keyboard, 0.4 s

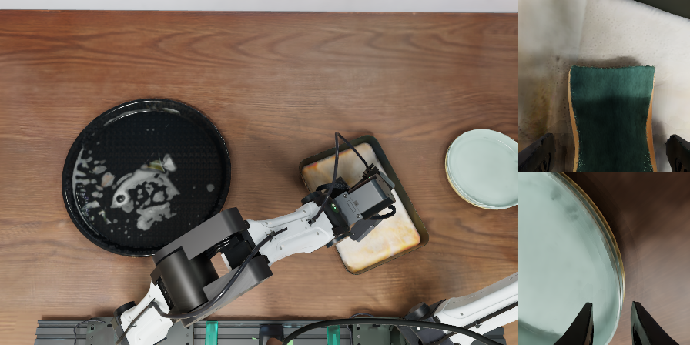R 579 849 248, -21 95 23, 67 31 -68, 24. L 212 877 226, 39 85 36, 67 0 -74, 70. Camera 906, 1 95 32, 100 -1 0

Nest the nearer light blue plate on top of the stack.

R> a3 r47 s11 k1 j2 L> a5 r56 s6 i1 l1 x1
